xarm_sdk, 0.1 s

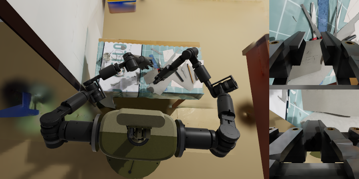R 406 -123 55, -23 43 -87, 33 -81 -49, 0. L 530 -73 59, 23 -46 -86, 33 -79 51, 24. Camera -34 23 1257, 30 1 -96, 6 -100 1
right.set_servo_cartesian([405.9, -123.0, 55.5, -150.9, 2.5, 23.8])
right.set_gripper_position(0)
left.set_servo_cartesian([530.1, -72.8, 59.1, 149.1, -1.9, 23.5])
left.set_gripper_position(262)

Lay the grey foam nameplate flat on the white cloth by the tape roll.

right.set_servo_cartesian([407.0, -121.4, 41.4, -150.8, 2.4, 23.8])
right.set_gripper_position(5)
left.set_servo_cartesian([529.2, -72.9, 43.1, 149.2, -1.9, 23.4])
left.set_gripper_position(0)
